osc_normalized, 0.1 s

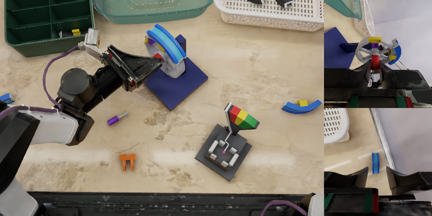R 400 -494 85, 60 -33 -73, -32 -93 16, 62. L 352 25 160, 68 -74 1, -12 -10 99, 24. Camera -2 -2 848, 33 1 -94, 1 -100 -1

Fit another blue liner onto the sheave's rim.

[0.012, -0.009, -0.055, -0.007, -0.020, 0.003, -0.44, 0.000, 0.000, 0.000, 0.000, 0.000, 0.000, 0.79]
